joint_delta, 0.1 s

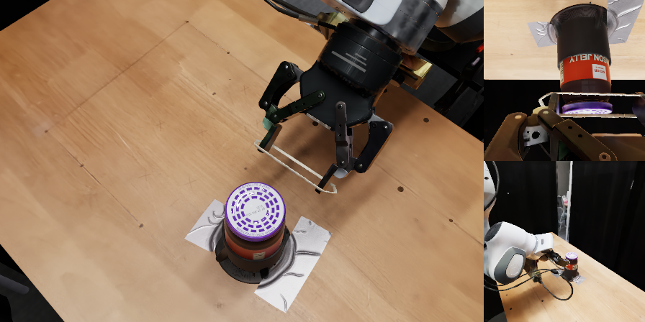R joints 34 31 -27 -145 -9 226 19, 602 105 136, 77 12 -63, -13 99 2, 77. Camera 796 236 597, -31 -34 -89, -74 67 0

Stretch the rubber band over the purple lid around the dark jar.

R505503492516485474497499
